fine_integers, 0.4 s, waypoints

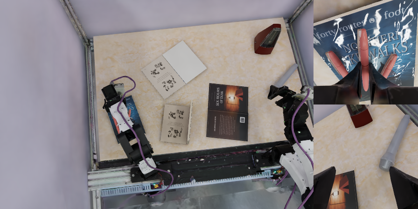R 296 -338 189, 92 -27 -29, -36 -87 -32, 90. L 311 427 34, 23 0 -97, -2 -100 0, 11. Camera -29 285 1370, 26 -3 -96, -11 -99 0
29609,-33754,18923,-23773,7786,-18509,8960,31102,42716,3435,31187,-270,3690,1112

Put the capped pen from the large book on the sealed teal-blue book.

29612,-33758,18934,-23771,7785,-18517,8960,31410,42729,3633,31103,-215,3760,0
